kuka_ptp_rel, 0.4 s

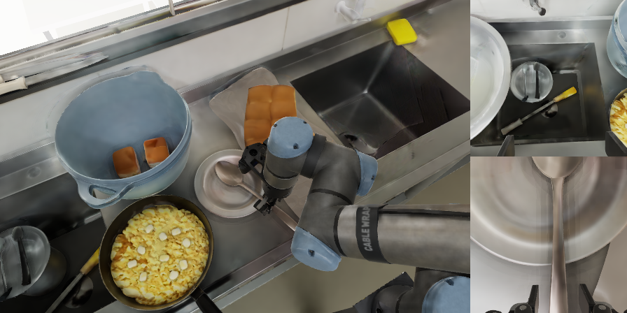R joints -52 -90 -136 -44 90 19, 375 -226 54, -1 0 -100, 32 -95 0, 42. L joints -45 -54 -110 -85 70 41, 379 407 432, 47 -1 -88, -1 -100 1, 88. Camera 152 5 798, 46 -24 -86, -47 -88 0

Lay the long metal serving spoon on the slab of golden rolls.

R: PTP_REL {A1 0.08, A2 -0.67, A3 -0.47, A4 1.14, A5 0.00, A6 0.08}
R: GRIP(42.3)
L: GRIP(87.6)
